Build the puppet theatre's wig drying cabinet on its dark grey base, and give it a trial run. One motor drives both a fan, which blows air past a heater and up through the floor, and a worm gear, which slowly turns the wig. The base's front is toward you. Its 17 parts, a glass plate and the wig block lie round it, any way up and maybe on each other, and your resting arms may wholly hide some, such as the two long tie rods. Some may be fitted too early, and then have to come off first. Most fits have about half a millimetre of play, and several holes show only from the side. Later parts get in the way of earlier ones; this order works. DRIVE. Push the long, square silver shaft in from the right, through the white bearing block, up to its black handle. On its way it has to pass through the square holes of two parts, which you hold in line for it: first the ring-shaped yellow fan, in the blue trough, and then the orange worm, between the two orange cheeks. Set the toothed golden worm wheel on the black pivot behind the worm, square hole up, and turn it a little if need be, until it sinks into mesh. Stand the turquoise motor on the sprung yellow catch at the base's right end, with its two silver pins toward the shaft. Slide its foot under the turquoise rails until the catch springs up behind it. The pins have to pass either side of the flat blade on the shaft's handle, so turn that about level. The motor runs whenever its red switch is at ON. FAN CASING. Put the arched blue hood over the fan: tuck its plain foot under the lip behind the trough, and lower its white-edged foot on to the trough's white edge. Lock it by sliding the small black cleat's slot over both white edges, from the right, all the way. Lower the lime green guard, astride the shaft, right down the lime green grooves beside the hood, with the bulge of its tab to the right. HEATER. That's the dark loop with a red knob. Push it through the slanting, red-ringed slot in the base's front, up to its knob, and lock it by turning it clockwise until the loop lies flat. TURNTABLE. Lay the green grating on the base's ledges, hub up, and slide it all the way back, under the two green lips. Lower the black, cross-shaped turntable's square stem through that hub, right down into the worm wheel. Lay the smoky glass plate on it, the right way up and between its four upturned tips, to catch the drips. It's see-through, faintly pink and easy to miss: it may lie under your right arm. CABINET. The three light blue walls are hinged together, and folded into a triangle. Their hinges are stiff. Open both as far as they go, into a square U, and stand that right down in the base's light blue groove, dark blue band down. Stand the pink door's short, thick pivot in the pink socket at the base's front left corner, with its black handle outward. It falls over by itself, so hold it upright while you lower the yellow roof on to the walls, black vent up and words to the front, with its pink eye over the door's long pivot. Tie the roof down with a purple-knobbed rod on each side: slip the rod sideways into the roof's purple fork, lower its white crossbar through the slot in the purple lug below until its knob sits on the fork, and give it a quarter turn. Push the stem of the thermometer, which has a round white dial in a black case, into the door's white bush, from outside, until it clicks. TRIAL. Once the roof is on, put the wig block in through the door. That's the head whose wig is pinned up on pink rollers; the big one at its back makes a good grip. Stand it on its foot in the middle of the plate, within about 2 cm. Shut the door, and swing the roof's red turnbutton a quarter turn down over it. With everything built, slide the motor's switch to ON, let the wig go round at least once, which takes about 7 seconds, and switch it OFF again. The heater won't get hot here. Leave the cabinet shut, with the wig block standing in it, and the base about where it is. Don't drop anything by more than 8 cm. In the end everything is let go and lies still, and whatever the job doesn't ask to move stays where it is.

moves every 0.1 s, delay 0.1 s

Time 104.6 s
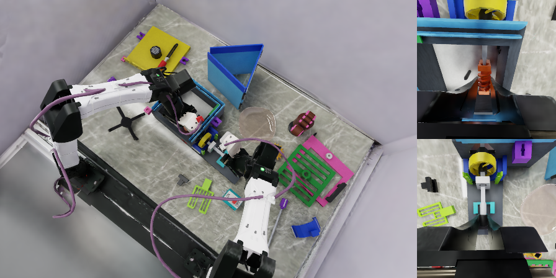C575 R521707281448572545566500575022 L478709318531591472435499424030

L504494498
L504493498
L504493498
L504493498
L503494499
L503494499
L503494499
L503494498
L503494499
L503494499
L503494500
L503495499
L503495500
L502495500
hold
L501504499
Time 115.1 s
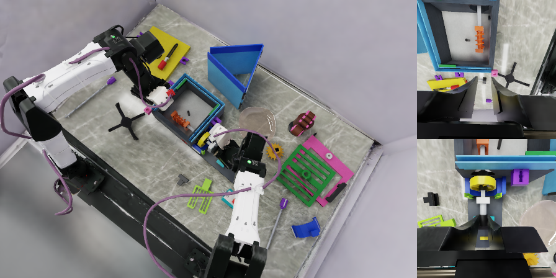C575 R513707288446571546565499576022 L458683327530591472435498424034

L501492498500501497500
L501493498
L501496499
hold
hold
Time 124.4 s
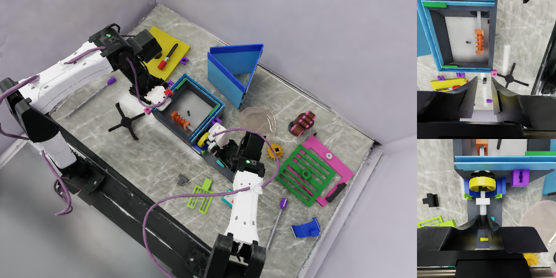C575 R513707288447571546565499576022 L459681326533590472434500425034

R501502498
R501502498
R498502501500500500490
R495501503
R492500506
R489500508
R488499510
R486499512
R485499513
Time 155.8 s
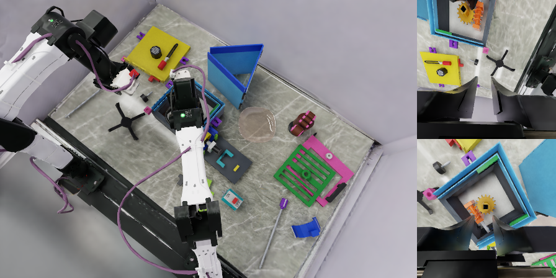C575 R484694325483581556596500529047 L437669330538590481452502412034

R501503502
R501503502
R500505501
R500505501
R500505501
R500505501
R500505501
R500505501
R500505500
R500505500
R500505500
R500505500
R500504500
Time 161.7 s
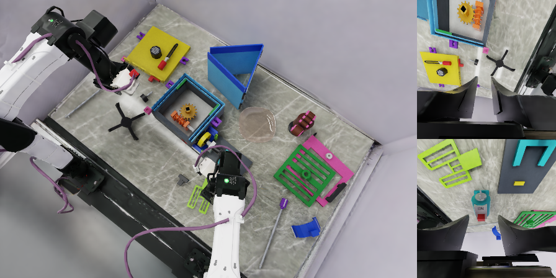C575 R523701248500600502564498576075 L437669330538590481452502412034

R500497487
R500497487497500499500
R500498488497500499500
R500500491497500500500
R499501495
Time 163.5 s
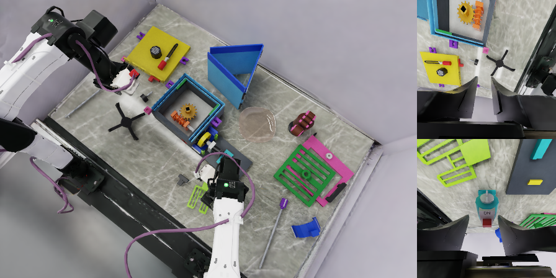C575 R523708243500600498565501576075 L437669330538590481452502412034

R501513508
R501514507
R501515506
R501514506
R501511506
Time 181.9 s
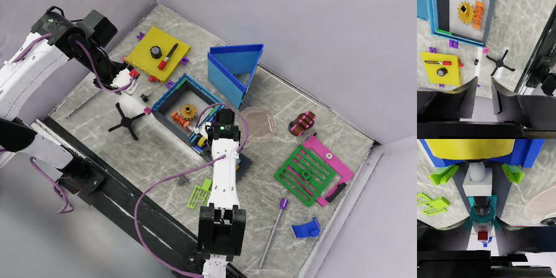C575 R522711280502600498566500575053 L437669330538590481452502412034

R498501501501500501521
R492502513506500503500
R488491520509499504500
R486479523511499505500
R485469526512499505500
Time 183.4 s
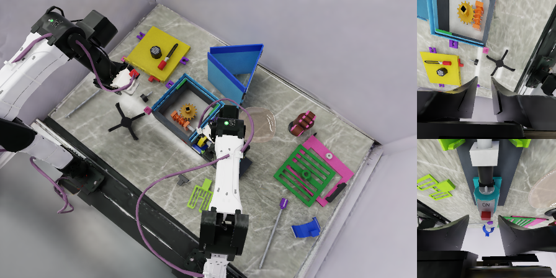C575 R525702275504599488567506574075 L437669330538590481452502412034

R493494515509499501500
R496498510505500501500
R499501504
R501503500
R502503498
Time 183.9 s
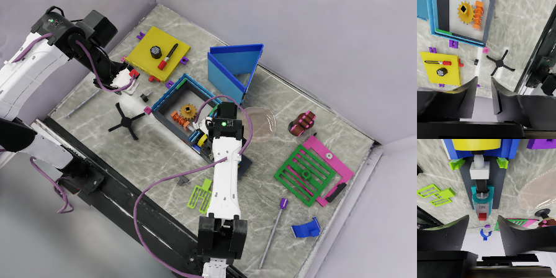C575 R522699281501600500566500575075 L437669330538590481452502412034

R502503498
R502503498
R502503498
R502503498
R502503498
R502503498
R502503498
R501503498
R501502498
R501502498
R500503498
R509497490500502500495
R519490483501504501495
R528487474502505502500
R535482468504507502500
R535477467506506502500
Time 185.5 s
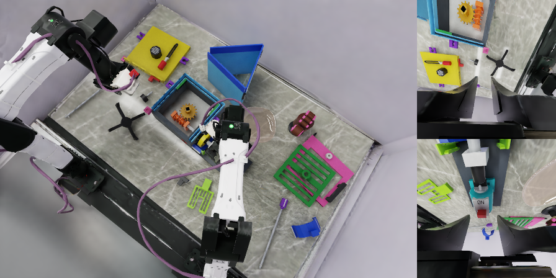C575 R528700276500600497571502571071 L437669330538590481452502412034

R523480479507502502500
R521487480507501502500
R523494478506501502500
R527497472505502503500
R523495480506501502500
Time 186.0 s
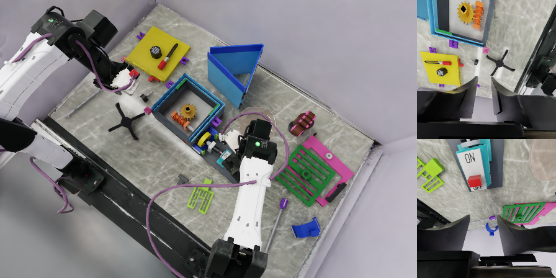C575 R539696265498600499577502564071 L437669330538590481452502412034

R526493481508502502500
R525494480508501502500
R527496475508502502500
R523496480507501501500
R524496479507501501500
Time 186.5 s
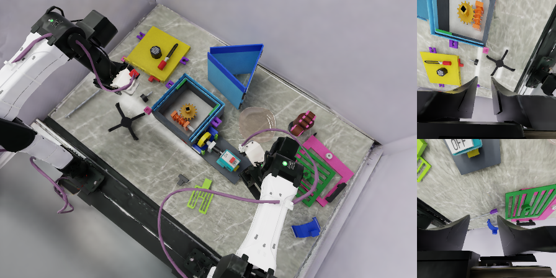C575 R551695255495600503583502556071 L437669330538590481452502412034

R524496480507501501500
R527497476507502502500
R523496480507501501500
R524496479507501501500
R523496479507500501500
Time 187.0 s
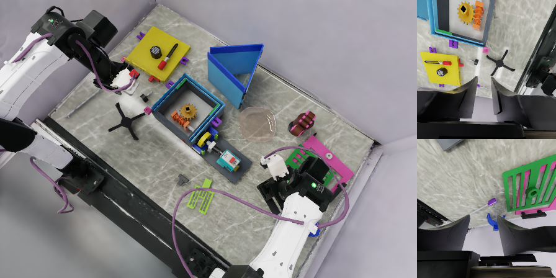C575 R563695245494600507588502548071 L437669330538590481452502412034

R526496476507501502500
R521496480506501501500
R523495478506501501500
R523495479506500501500
R527495477507501502500
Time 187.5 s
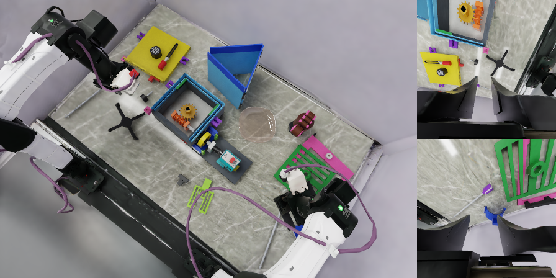C575 R573695235493599512591502542071 L437669330538590481452502412034

R523495482506501501500
R524498482505501502500
R520501484504500503500
R520501484504500504500
R519500484504500503500
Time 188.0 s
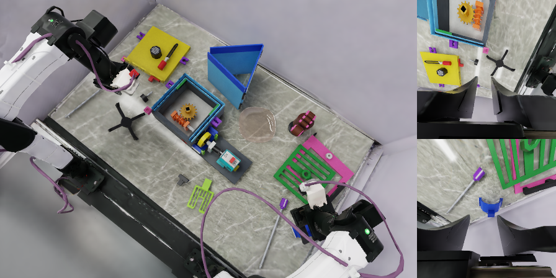C575 R583694226493598516594501535071 L437669330538590481452502412034

R513499487504500502500
R509499492504498502500
R506499495504498502500
R506499497504498502500
R505500497504498502500
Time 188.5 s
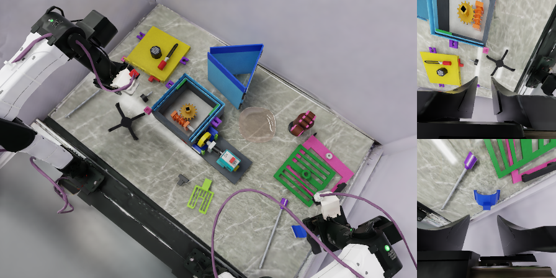C575 R589694220492598519595501532071 L437669330538590481452502412034

R505499496503499502500
R505499496503499502500
R505499497503499502500
R503500498503498501500
R501500500503498501500
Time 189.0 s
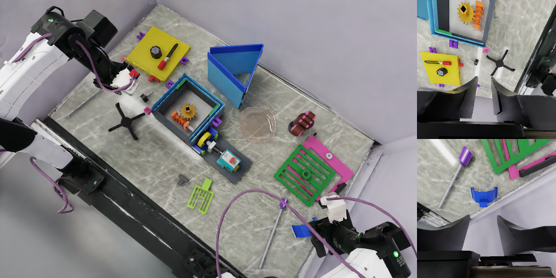C575 R592694218492598520595502530071 L437669330538590481452502412034

R499500501503497501500
R498500503503497501500
R498500503503498501500
R498500503502498501500
R498500502
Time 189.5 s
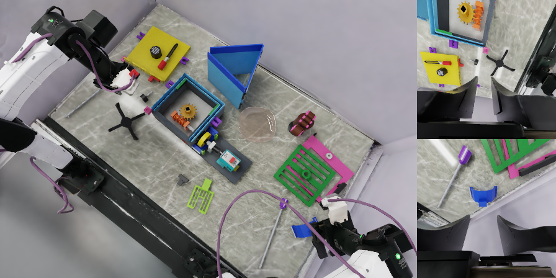C575 R593694218492597521595501531071 L437669330538590481452502412034

hold
hold
hold
hold
hold
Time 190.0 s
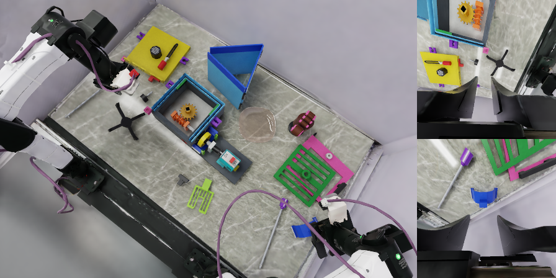C575 R593694218491597522595502532071 L437669330538590481452502412034

R498510501501500500477
R497519502501500499477
R496520501501500500484
R497521502
R501516505502500496500
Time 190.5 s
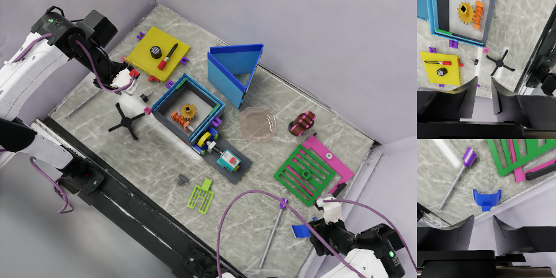C575 R591698218488597522595505532048 L437669330538590481452502412034

R501517505502501496500
R501513504502501497500
R503508504502501496500
R503507505502501496500
R501509504501501497500
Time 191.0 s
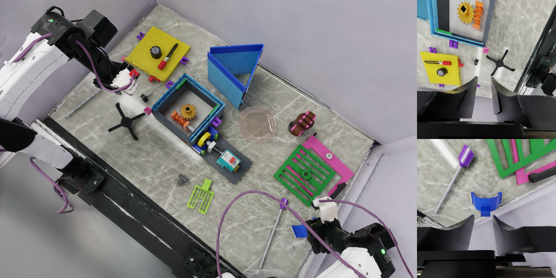C575 R591704218489597523595503532048 L437669330538590481452502412034

R500510503
R500509504
R499508504
R499506503
R499504503
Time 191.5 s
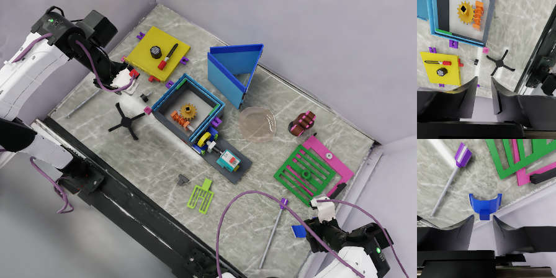C575 R591706218490597523595502532048 L437669330538590481452502412034

R499503503
R498503503
R497503503
R497502503
R499500503
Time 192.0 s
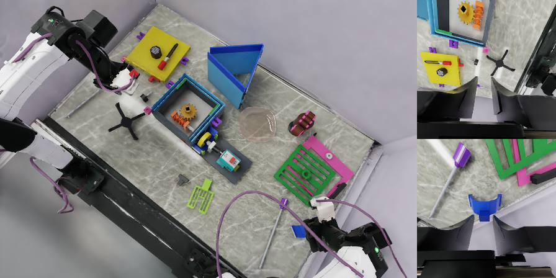C575 R591708218491597523595502532048 L437669330538590481452502412034

R500497503
R501497501
R501497500
R500497499
R500497499
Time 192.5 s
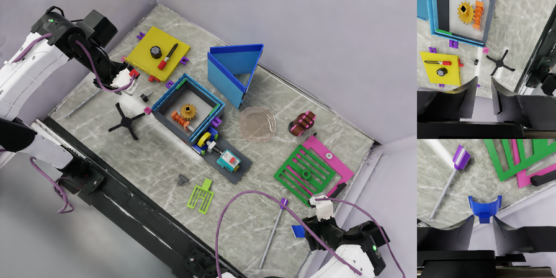C575 R591708219491597524595501531048 L437669330538590481452502412034

R500497499
R500497499
R500498499
hold
hold
hold
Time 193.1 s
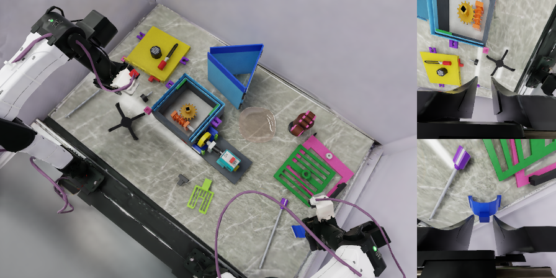C575 R591707219492597524595500531048 L437669330538590481452502412034

R500500499500500501462
R499500499500500501462
R500500499500500501473
R500500499500500501487
R500500500500500501487
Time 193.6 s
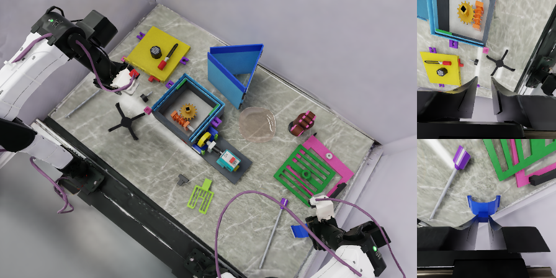C575 R591707219492597524595500531024 L437669330538590481452502412034

R500500500500500500487
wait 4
R497488503
R494476505500499500490
R480464518500496500490
R467454531500494499490
R454449541501492499490
R448450543500492500490
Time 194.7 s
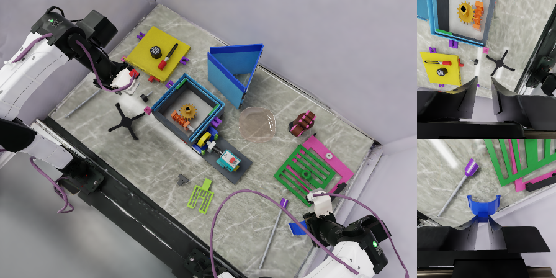C575 R585699224490597523593501536024 L437669330538590481452502412034

R454459535500495501490
R460467529499497501490
R464474525499499502490
R475481518
R474482519500499500490
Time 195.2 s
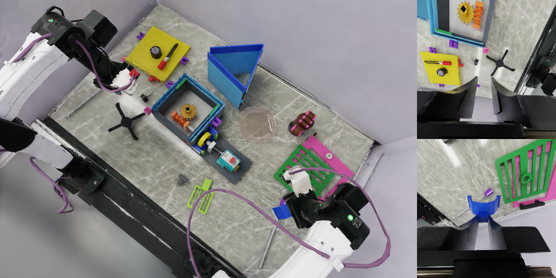C575 R570687238487597522589501545024 L437669330538590481452502412034

R473483522500498500490
R467482527501497499490
R474484524501498499490
R474488523501498499490
R474490524501498499490
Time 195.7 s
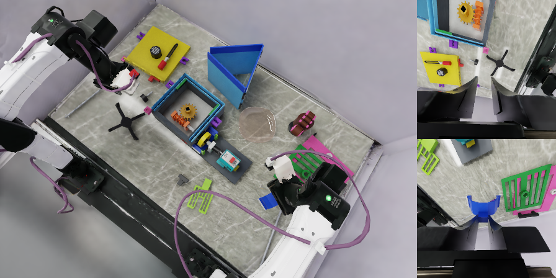C575 R558682247484597520586504551024 L437669330538590481452502412034

R469492529501497498490
R474493525501498498490
R475494525501498498490
R477495526501499498490
R472496531501498498490
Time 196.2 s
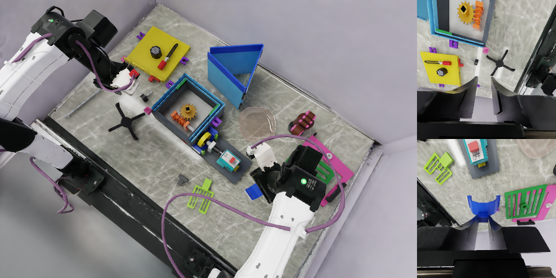C575 R546680255482597519583504556024 L437669330538590481452502412034

R477498528
R477502528500498499490
R478505529499498499490
R472505534499497499490
R476504529500497498490
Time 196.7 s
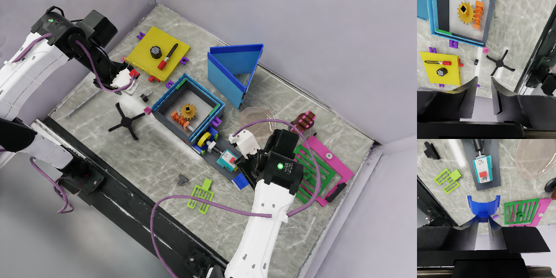C575 R536679265482597519579503561024 L437669330538590481452502412034

R476504528500498498490
R476503528500499498490
R472503535500498498490
R476504529
R475506527498498499490
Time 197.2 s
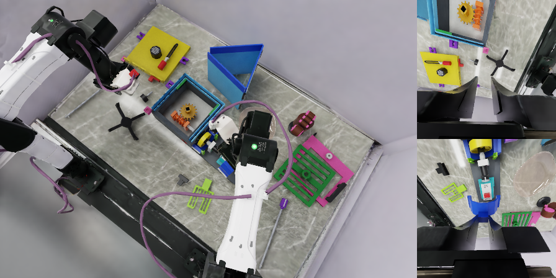C575 R525678274481596518575502566024 L437669330538590481452502412034

R475506526498498499490
R470505531499497499490
R474506525499497499490
R474510523498497498490
R478513521498498498490
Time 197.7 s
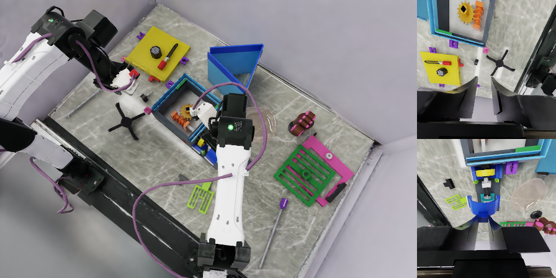C575 R513679285479596517570503571024 L437669330538590481452502412034

R478514524499498498490
R479515522
R484513517499499498490
R488511515
R491509513500500498490
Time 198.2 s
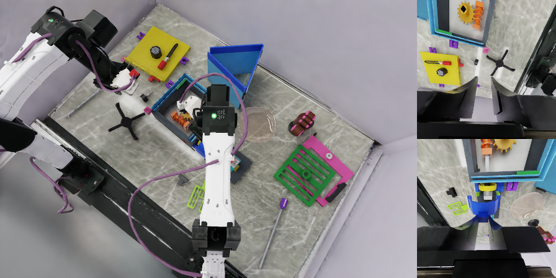C575 R505682292478596515567504574024 L437669330538590481452502412034

R492509512
R492510511499499498490
R492511511
R492511511
R492511510500499498490
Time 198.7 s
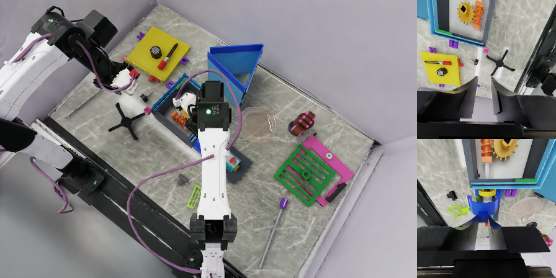C575 R502683295478597514566504575024 L437669330538590481452502412034

R493509509
R495507508
R497506508
R499507507
R499507507
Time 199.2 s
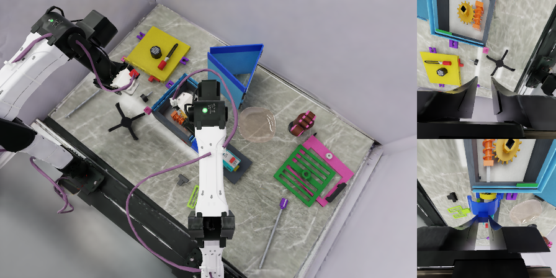C575 R501684295478597514565504576024 L437669330538590481452502412034

R499507507
R499506507
R499504507
R499501506
R500499504
R500498502
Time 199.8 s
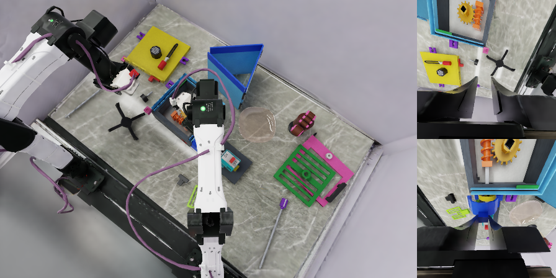C575 R501686297480597513565504576024 L437669330538590481452502412034

hold
hold
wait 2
R499503500
R499507502501499501490
R498510502
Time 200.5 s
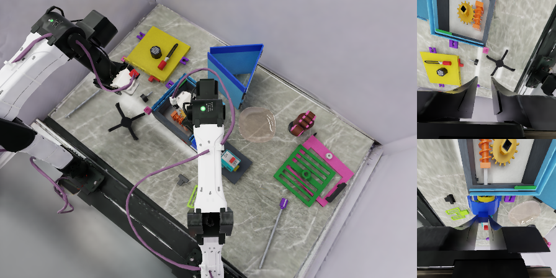C575 R501686298480597515566502576024 L437669330538590481452502412034

R496511501
R496510500
R497509500
R498512498
R498510498
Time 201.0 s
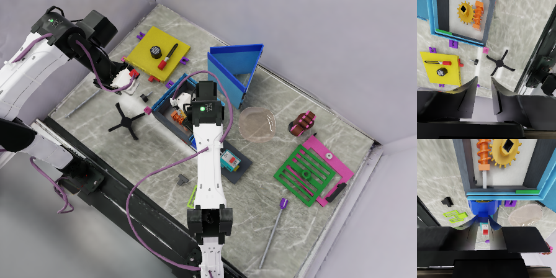C575 R500692299480597514565503576024 L437669330538590481452502412034

R498506498
R498501498
R498500498
R498500498
R498502498
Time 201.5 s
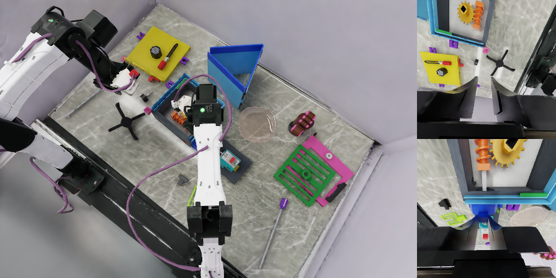C575 R500696299480597513565503576024 L437669330538590481452502412034

R498504498
R498503498
R498503498
R498503498
R498503498
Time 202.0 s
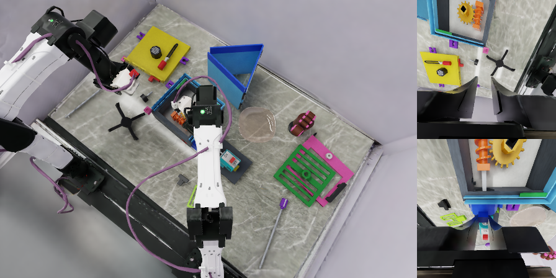C575 R500696299480597515565502576024 L437669330538590481452502412034

R498503498
R498503498
R498503498
R498503498
R498502498
R498502498
